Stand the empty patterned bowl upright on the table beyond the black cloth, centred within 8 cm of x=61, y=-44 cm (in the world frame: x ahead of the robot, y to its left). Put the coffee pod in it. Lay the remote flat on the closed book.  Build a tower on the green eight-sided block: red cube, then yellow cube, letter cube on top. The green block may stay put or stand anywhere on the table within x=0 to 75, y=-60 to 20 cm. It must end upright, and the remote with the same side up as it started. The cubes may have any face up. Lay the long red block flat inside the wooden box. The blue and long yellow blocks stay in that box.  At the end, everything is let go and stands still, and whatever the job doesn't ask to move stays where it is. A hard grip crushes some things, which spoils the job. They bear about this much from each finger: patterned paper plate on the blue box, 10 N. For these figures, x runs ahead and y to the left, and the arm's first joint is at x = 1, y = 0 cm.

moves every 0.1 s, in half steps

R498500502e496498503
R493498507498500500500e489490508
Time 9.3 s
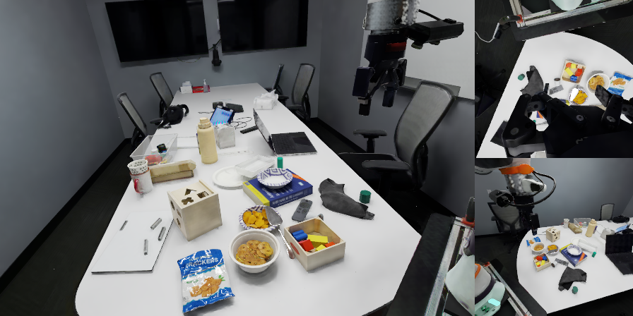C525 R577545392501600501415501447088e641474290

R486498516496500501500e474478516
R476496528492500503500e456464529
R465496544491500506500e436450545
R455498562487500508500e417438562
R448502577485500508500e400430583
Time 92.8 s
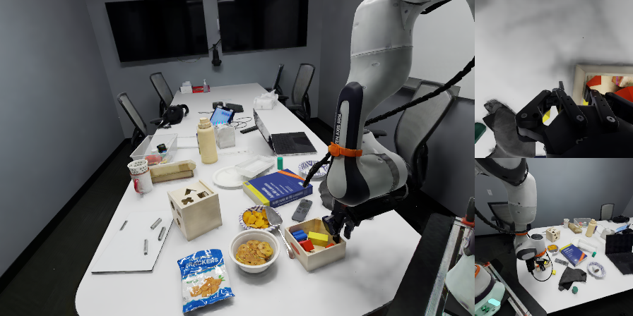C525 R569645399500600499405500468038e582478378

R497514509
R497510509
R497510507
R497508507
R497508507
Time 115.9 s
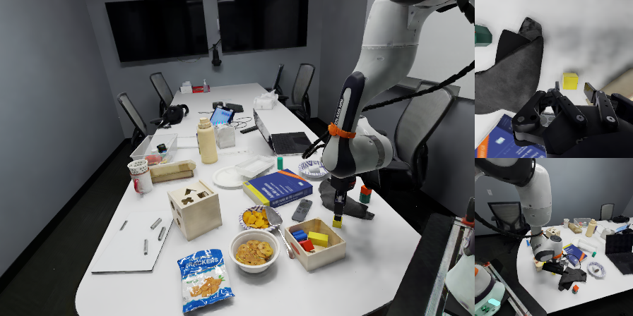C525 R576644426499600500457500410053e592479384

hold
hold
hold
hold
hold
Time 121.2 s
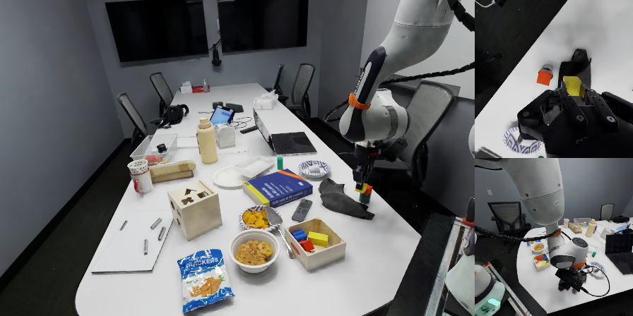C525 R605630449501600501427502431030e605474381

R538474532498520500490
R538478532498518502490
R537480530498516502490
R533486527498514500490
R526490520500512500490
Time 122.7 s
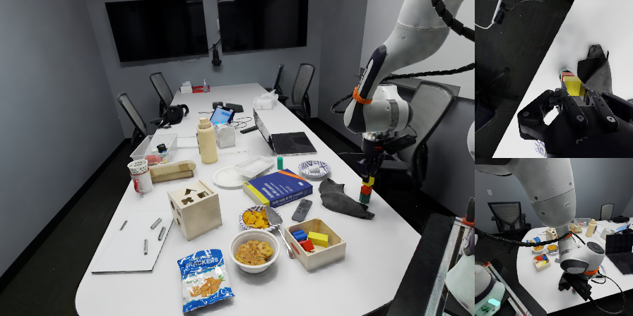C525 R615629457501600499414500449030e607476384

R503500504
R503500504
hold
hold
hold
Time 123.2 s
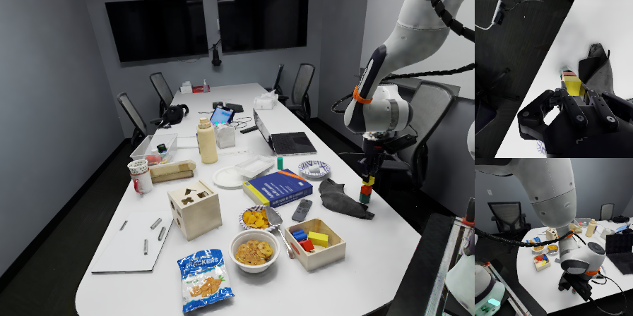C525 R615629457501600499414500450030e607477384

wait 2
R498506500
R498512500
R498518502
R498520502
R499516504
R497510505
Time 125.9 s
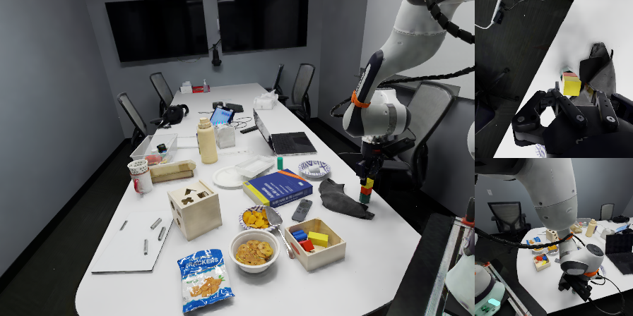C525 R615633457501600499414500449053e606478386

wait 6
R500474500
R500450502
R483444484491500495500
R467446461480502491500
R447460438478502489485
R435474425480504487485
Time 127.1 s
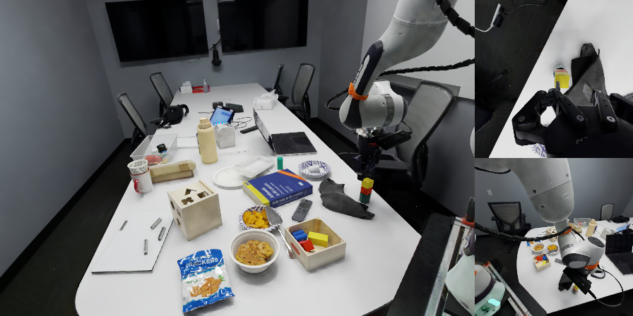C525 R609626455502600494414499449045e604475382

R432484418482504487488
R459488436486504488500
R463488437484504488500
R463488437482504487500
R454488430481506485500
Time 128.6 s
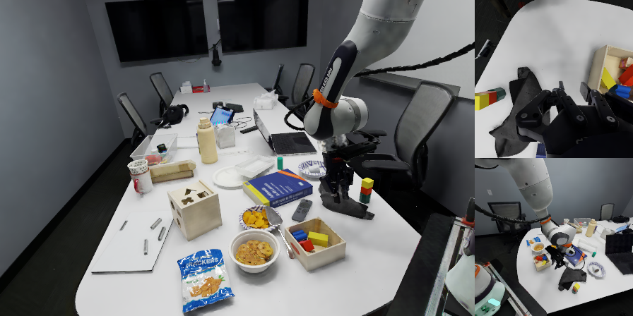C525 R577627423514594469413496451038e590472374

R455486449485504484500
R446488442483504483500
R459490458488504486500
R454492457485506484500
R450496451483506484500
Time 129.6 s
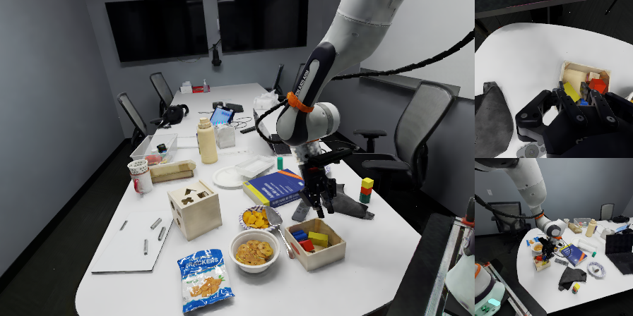C525 R557625404522586454413497451038e582474372

R449504460486508486500
R451510459488506486500
R455512463485506484500
R455514461485506484500
R458514466487506484500
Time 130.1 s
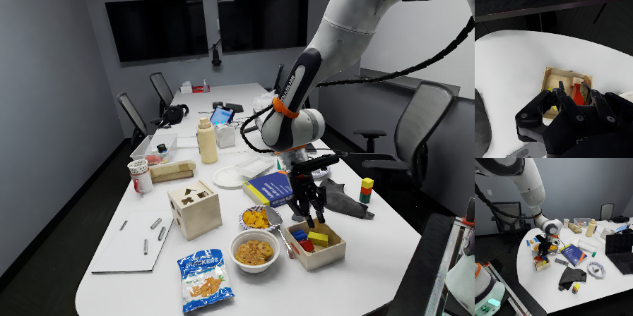C525 R548627396525581448412496452038e577477373

R463514472488506486500
R474510480492506487500
R484512486490506487500
R488514490490506487500
R489516492490506485500
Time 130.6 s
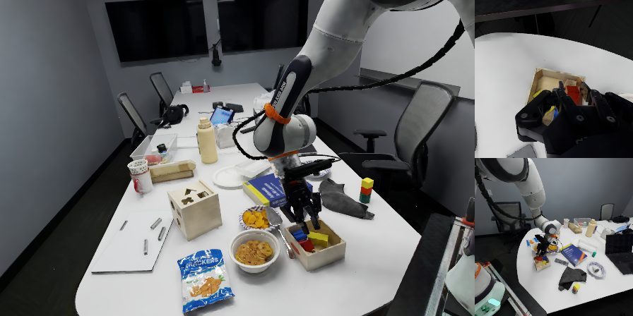C525 R544629393527578444412496453038e574481375

R489518492490506485500
R488518490490506485500
R488518490490506485500
R491514491492506487500
R491510495494506489500
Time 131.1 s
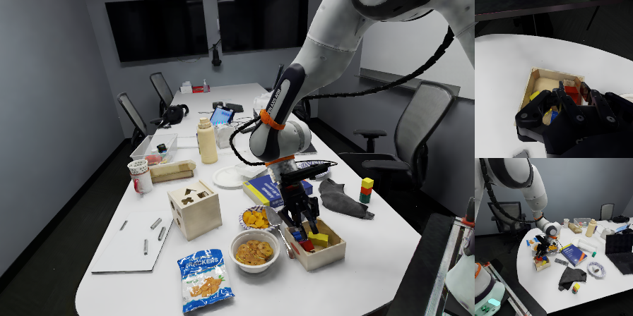C525 R543632391528575441412496453038e572484378

R493504497496506488500
R495500497496504488500
R497498496496504488500
R497498496496504490500
R498502498499504492500
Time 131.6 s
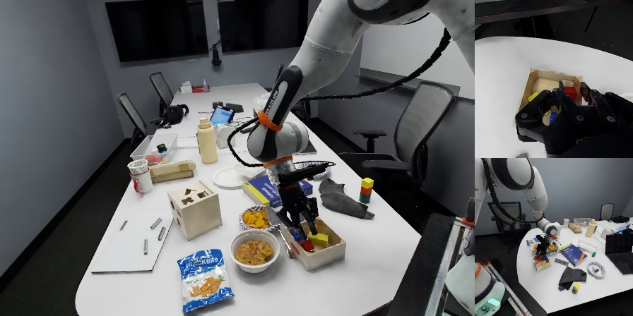C525 R542632391529574439411498455038e571486379

R500502500499502494500
R502502502
R505502503
R505500503
R504498501
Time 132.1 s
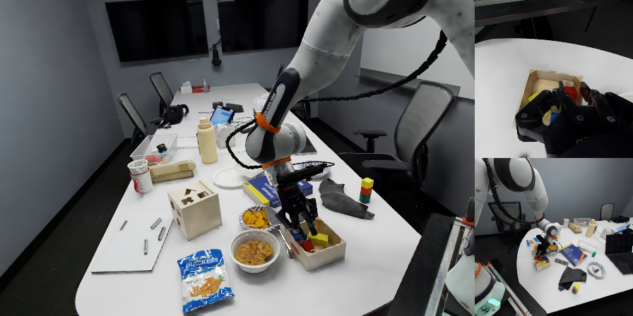C525 R542632391530573439410500455038e570487379

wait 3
R500504500502500502500
R500510500
R500516500505500503500
R500522500507500503500
R498528502509502505500
R498526502507502505500
R500522500507502503500
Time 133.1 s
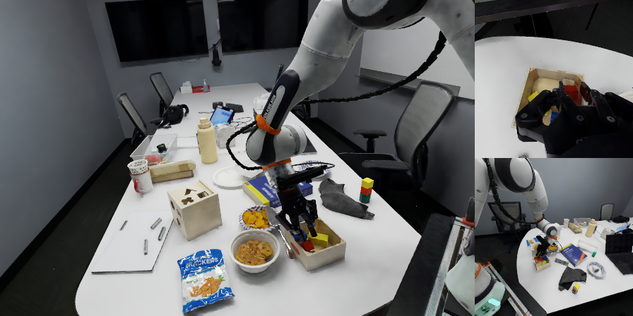C525 R542634391530574439411500455038e569487379

R500516500505502503500
R498514500505502503500
R498514500505502503500
R498514500505502503500
R500510500
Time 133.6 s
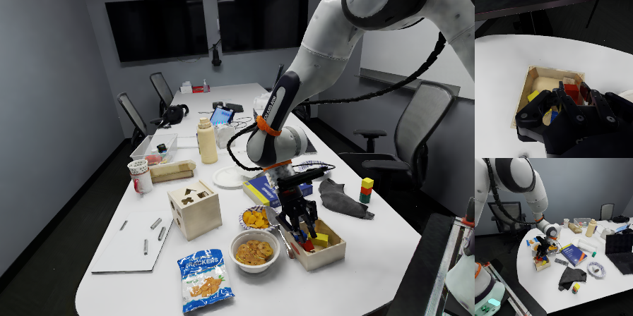C525 R542635391529575440410500456038e569488379

R500506498
hold
hold
hold
hold
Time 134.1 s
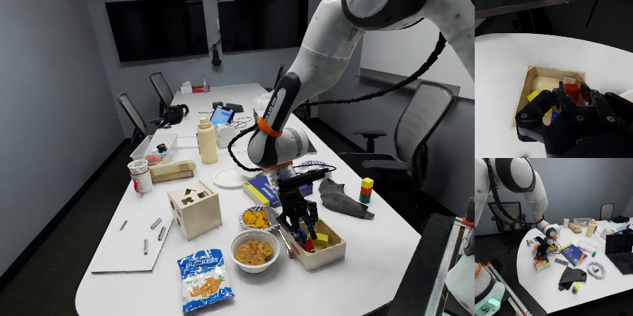C525 R542636391529575441410500456038e569488379

R498498500500498500463
R498498500500498500463
R500498500500498500465
R500498500500500500473
R500498502500500500473
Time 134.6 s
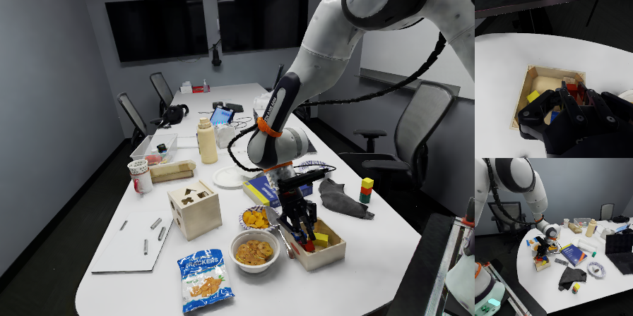C525 R542636391529575441410500456028e569487379

R500498502500500500473
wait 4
R509476491
R515454481
R517428483503488506490
R516408483506478511490
R514388488509466517490
R516376489511456518490
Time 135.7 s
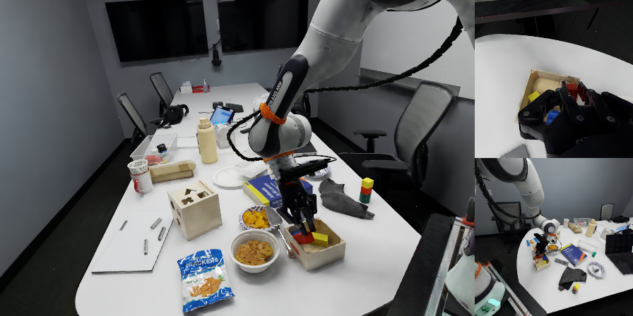C525 R541626390529579446414496449028e574479372

R521368491511450520490
R523366490511448520490
R527362492511448520490
R532360495511450520490
R537378502513450520490
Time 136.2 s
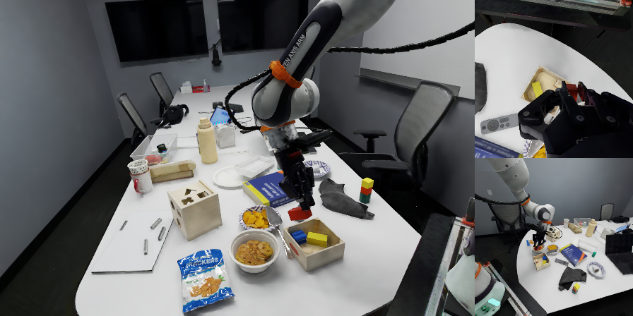C525 R541603391529587461433490427028e586465356

R540396510516450522490
R547432517516450522490
R548462523518450521490
R547500529520450523490
R548526535520450525490
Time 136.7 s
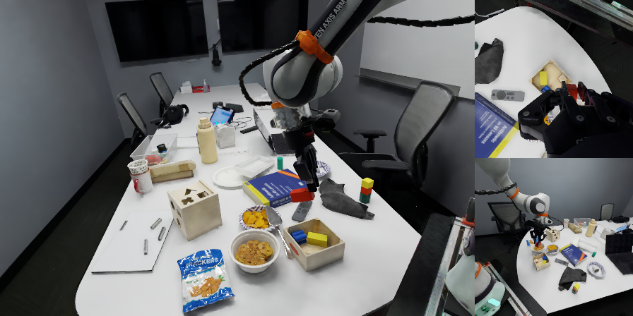C525 R545593395524594478458490410028e598458343

R544554533520450523490
R539572530520452523490
R530556520515464516490
R523562515512466512490
R515572516512466512490
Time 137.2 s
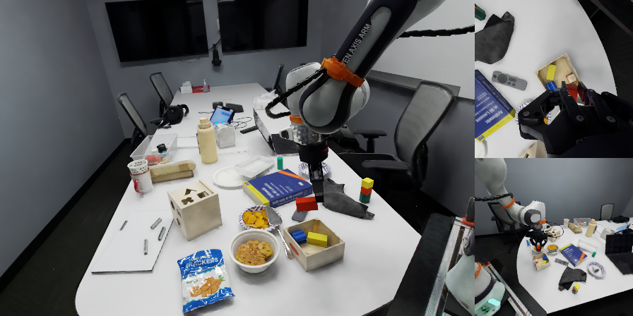C525 R549604397515599493480496402028e599458342

R511580516510466511490
R510592515510462511490
R508600513510458513490
R506586513508464511490
R506584511506466509490
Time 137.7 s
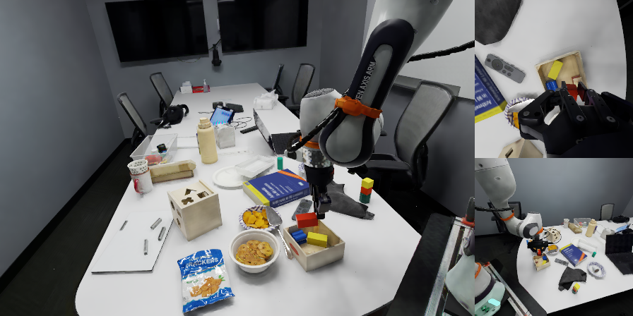C525 R550619398508600502500502400028e593461351

R504576512503468508490
R502570514503468506490
R502564512501472506490
R502550510501476504490
R498542511500480502490
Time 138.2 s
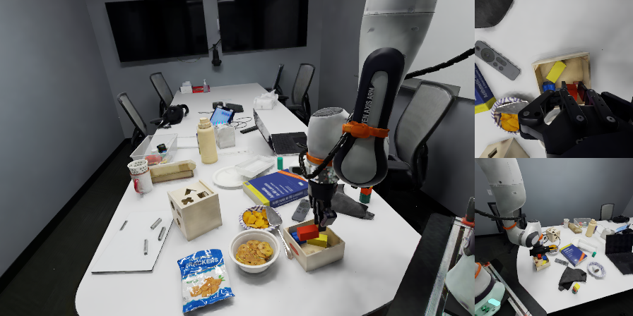C525 R551630398503600504513503401028e586467361

R496536513500480502490
R494532513502482502490
R496530513502482502490
R498530512500484500490
R498530512500484500490
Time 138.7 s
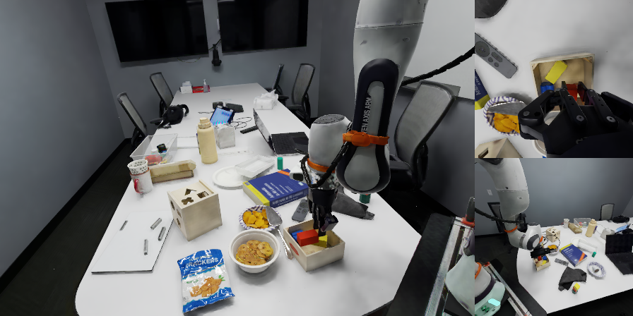C525 R550634398502600504519503402028e583470365

R498528512500484500490
R498524514502486502490
R500518512502488500490
R500514512502490500490
R498510511500492500490e496510515
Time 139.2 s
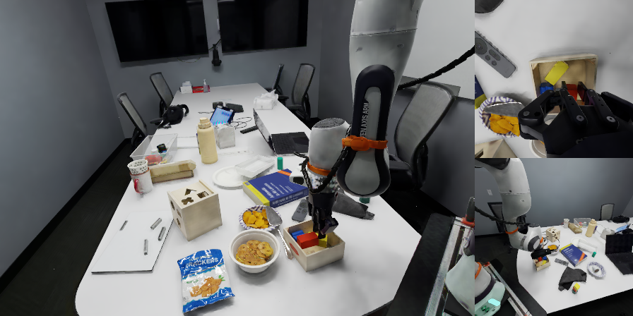C525 R550636398501600504522503402028e581471367

R498508512500492500490
R500508512500492500490
R502508510
R501506506
R501504504
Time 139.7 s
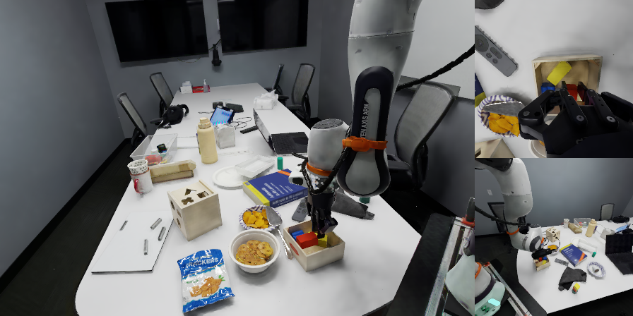C525 R550637399501600504525503403028e580472368

hold
hold
hold
hold
hold
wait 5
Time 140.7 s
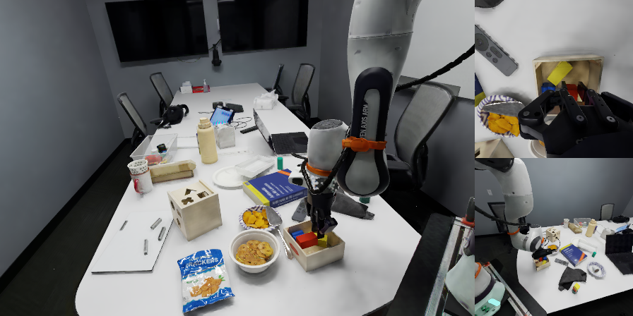C525 R550637400501600504525503403028e580473369

hold
R500510498502500498490
R500520498
R500528498501500496490
R500528498
R498528502501502494490
R497528505503504495490
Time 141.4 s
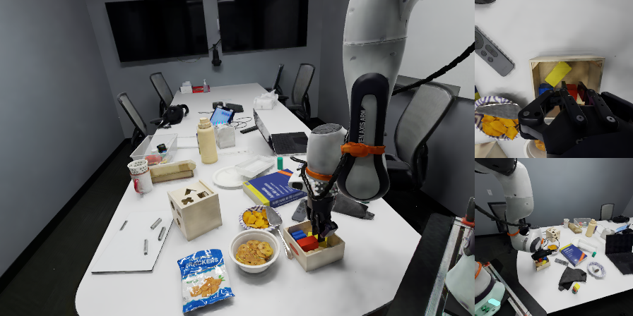C525 R550640399502600504527503404028e577475369

R497528505503504495490
R497528505503506495490
R496530503503506493490
R497524505501506496490
R497518507501506496490
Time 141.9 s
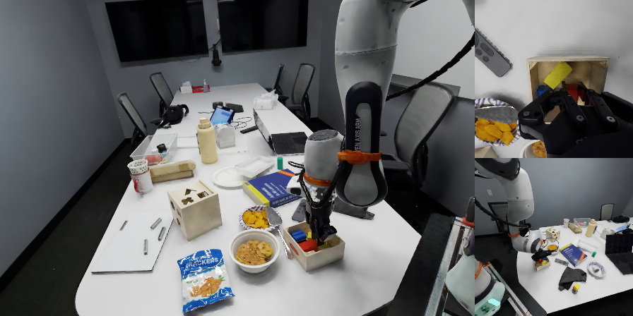C525 R550643398504600504529503404028e573477369

R497512507502508498490
R499508506502508498490
R499508504502508498490
R501508504502508498490
R501506504502506498490
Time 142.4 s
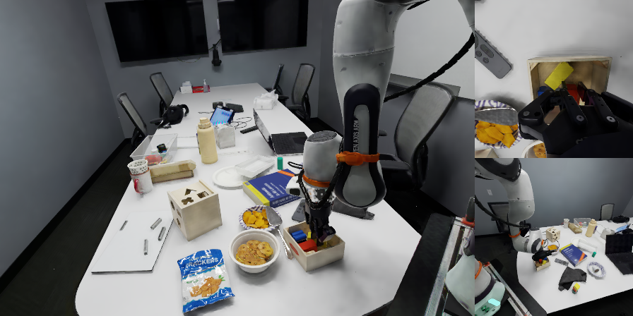C525 R550644399505600504527503404028e572478370

R500506502
hold
hold
hold
hold
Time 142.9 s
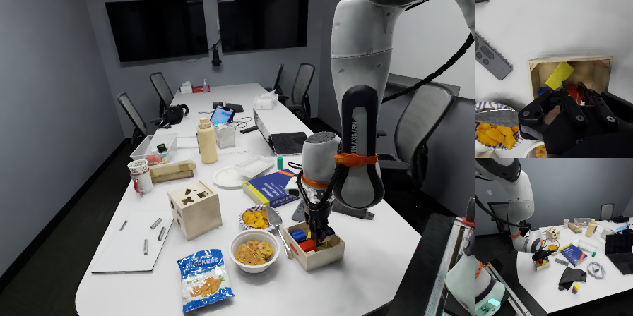C525 R550644399506600505525503403028e571479369

hold
R500502500500500500514
R500502500500500500510
R500502500500500500510
hold
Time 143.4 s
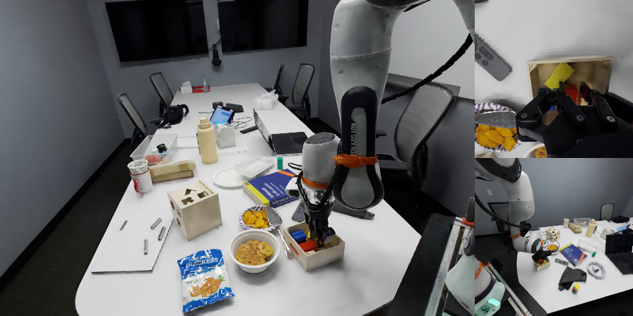C525 R550645399506600505525503403038e570479369

hold
R498494500
R498494500
R500494500
R500494500
R500494500
R500494500
R502470498502500502500
R502446498505500503500
R503442495503514506500
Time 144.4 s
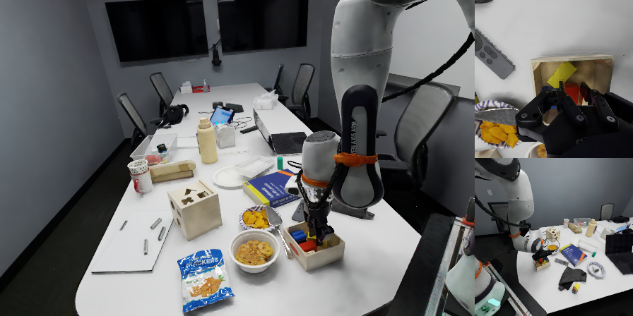C525 R549643400504600506525505403038e571478368

R504446489503530506500
R505456483501542504500
R503466479499548504500
R496474476498550502500
R492478473496552503500
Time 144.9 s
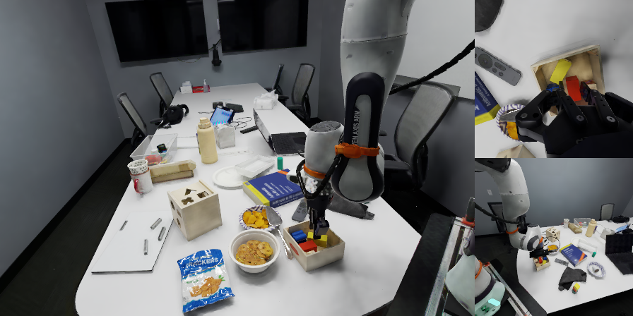C525 R548637400501600508497508400038e575473364

R485480470496552503500
R482482466494552503500
R480486463494552503500
R476488461494552503500
R473490458492552501500
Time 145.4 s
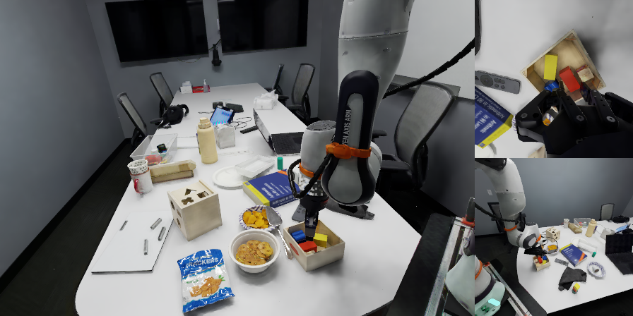C525 R543635396499600507464506407038e574472360

R469494456492552501500
R469496458492550501500
R467498461492550501500
R470502466492552499500
R473506468492552499500
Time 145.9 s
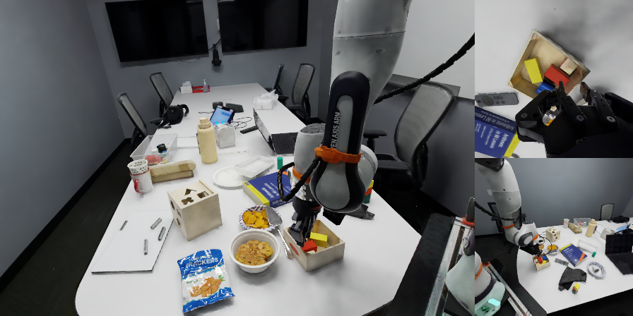C525 R537635390498600505435503424038e572472357

R475510472492552499500
R477514473492550499500
R486516478491536497500
R489522482491534497500
R491526483489538498500
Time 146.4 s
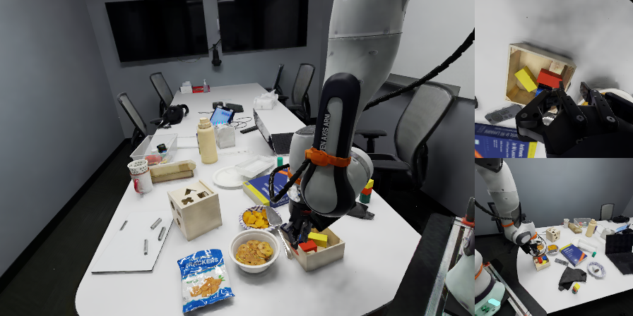C525 R534635387497600505417500444038e570472355

R493526485491534497500
R494528487491534495500
R494530489491538495500
R494526489491530497500
R494522487491518497500
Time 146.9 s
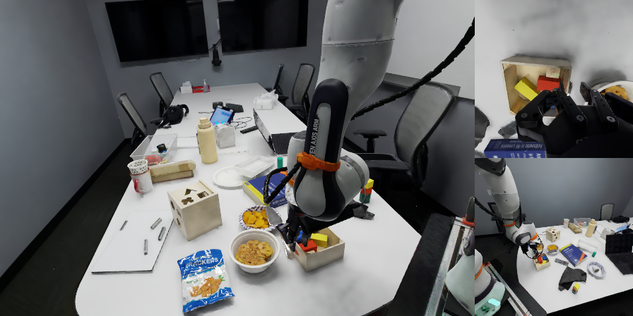C525 R533638387497600504407499463038e567474356

R496518487491508497500
R498514488493504497500
R498512490493504497500
R500512490493502497500
R499510492493502497500
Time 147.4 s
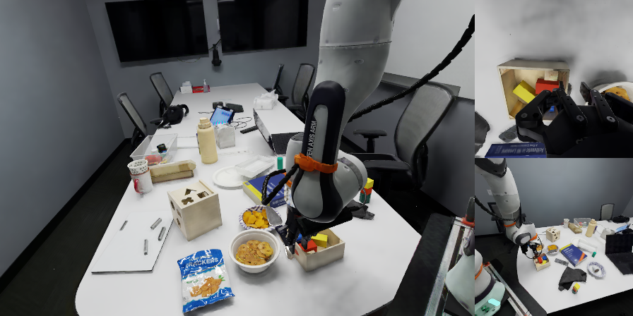C525 R533639386498600502406499466038e566475356

R499508496
R500504498
hold
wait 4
R500510498
R498518498
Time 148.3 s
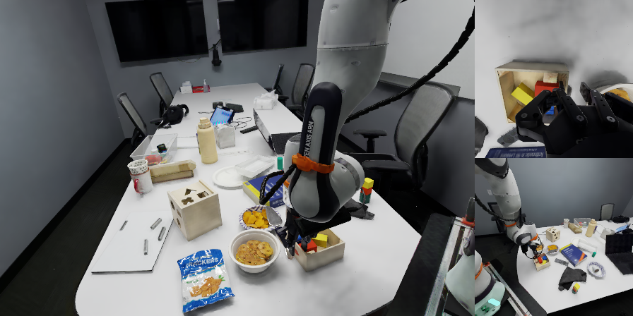C525 R533640385499600500406499466038e566476357

R496524499500500498500
R494526501
R492526503
R492526503500500498500
R492524503
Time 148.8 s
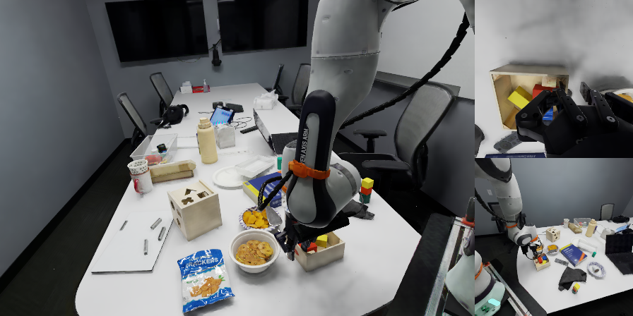C525 R532644385500600499406500466038e563478359

R492522503
R494516503
R494510503
R496504503
R496502503
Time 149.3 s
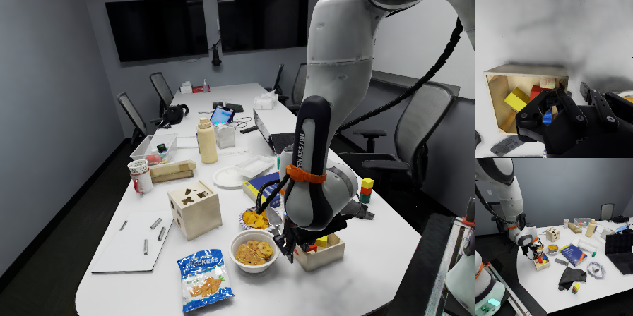C525 R532646385501600498406500466038e561480360

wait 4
R506502501
R512502500
R514500500
R518500499
R520498499500500500500
R522496496
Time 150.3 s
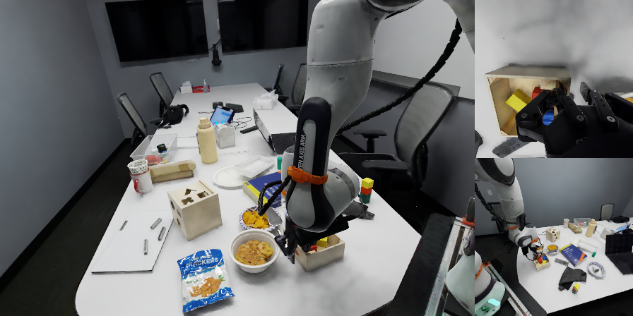C525 R533647384501600498406501467038e561481360

R522496496500498498500
R518496497
R514494498
R512494500
R510494500
R510494500
R510494500
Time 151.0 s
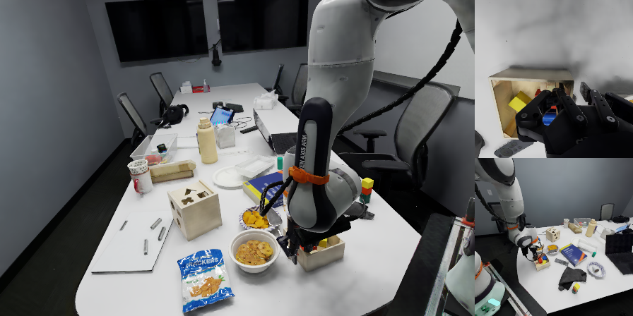C525 R534647384502600498406501467038e561481361

R510494500
R507492503
R505492503
R503492504
R501492504
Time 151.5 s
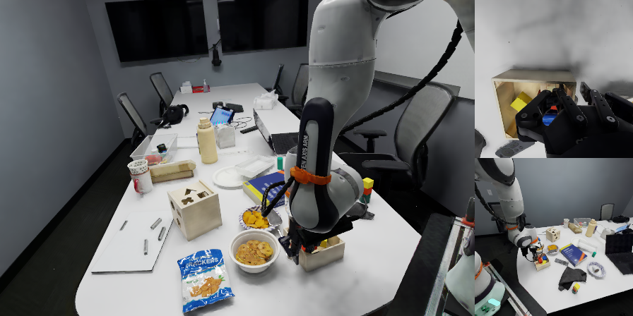C525 R535647384502600498406501466038e562481360

R500494502
R500496502
hold
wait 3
R498478498500500502500
R498456498503500504500
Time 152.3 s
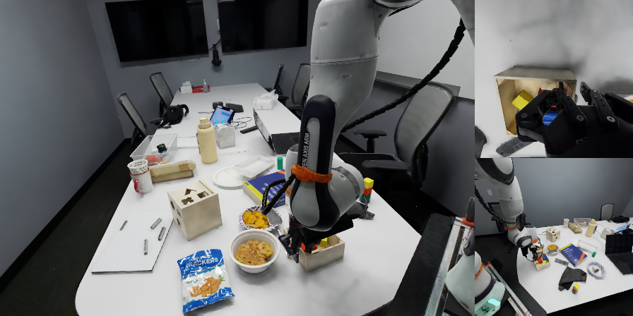C525 R535645384501600499406501466038e563479360

R504438501505500505500
R513428504505500507500
R534432509506500509500
R551442516506498509500
R547460517505498507500
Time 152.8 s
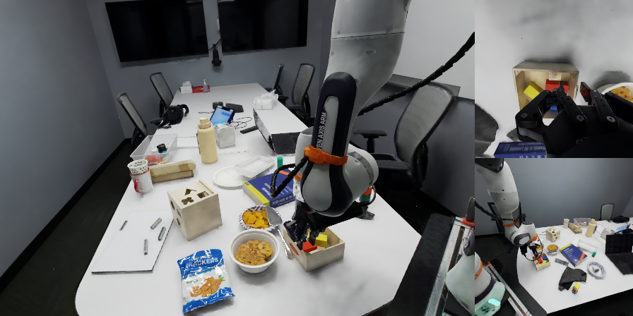C525 R540635387497600502406498466038e571472356

R541490514502500502500
R526514508
R515528506498498498500
R511534506
R505532507
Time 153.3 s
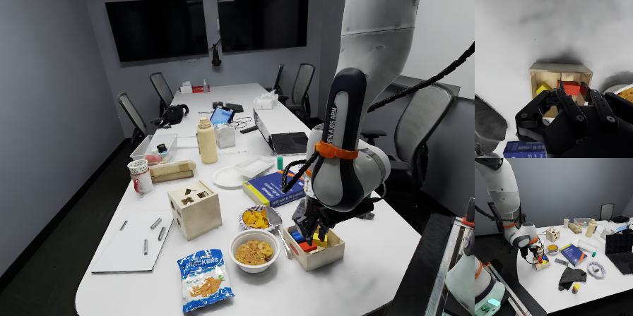C525 R546635388498600502406499465038e575471358

R499534506498500498500
R492534503
R488536504
R487538506498500498500
R487538506
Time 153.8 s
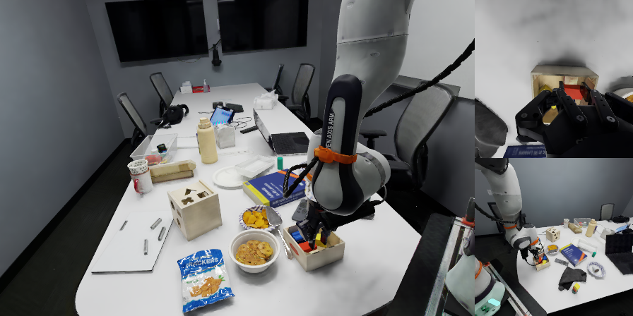C525 R547638388499600501406500465038e573473361

R487536506
R487530506
R487524506
R487520506
R487518506
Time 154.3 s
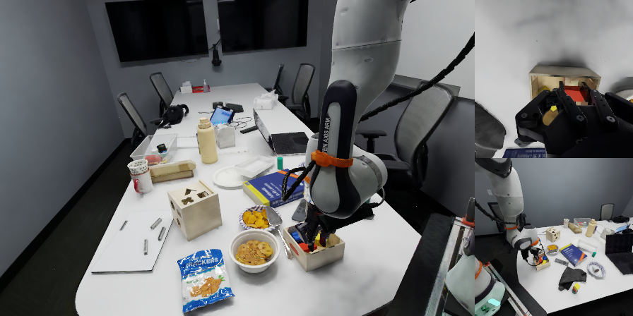C525 R547640389500600501406500465038e571475362

R491516506
R494514503
R496508503
hold
hold
